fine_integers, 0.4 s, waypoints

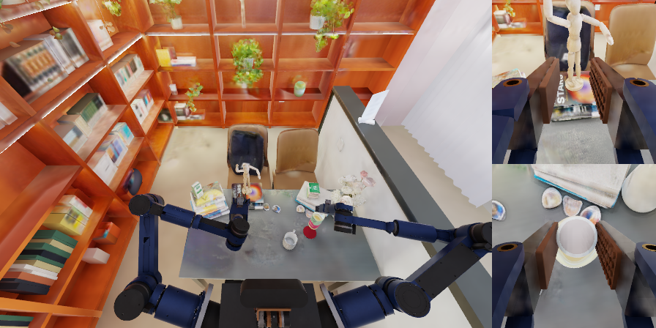R 430 -350 280, 42 -10 -90, -22 -97 0, 29. L 463 93 383, 89 -6 -45, -7 -100 1, 25. Camera -75 57 1256, 66 1 -75, 0 -100 -2
43040,-34982,27955,29934,-3377,6862,2895,46332,9323,38309,26413,-849,16246,2477

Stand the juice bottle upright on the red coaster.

41908,-34754,22282,30027,-3245,6689,0,46330,9319,38305,26410,-874,16257,2464
